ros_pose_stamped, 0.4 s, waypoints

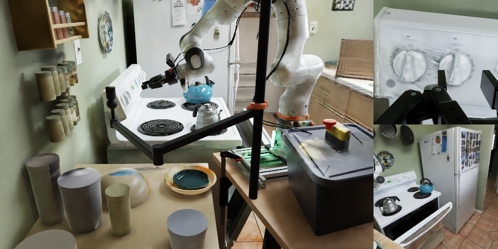R 408 545 240, 21 93 -29, 98 -20 8, 41. Camera -999 714 559, 90 -24 -35, -26 -97 0
pose: {position: {x: 0.4081, y: 0.5455, z: 0.2398}, orientation: {x: -0.606, y: -0.525, z: -0.481, w: 0.354}}
gripper: {position: 0.0414}

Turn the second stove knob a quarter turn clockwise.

pose: {position: {x: 0.4074, y: 0.5407, z: 0.2183}, orientation: {x: -0.649, y: -0.500, z: -0.454, w: 0.351}}
gripper: {position: 0.0417}
